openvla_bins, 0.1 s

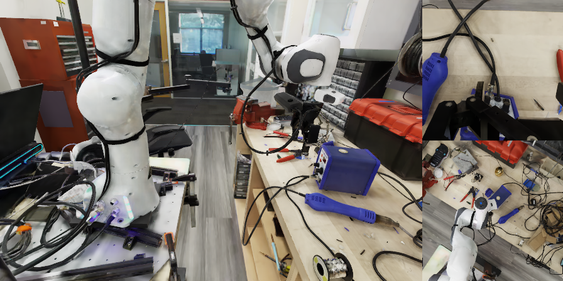R 311 19 722, -4 90 44, -2 -44 90, 88. Camera 465, 3 -90 -44

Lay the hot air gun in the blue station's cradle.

134 138 112 128 140 134 255
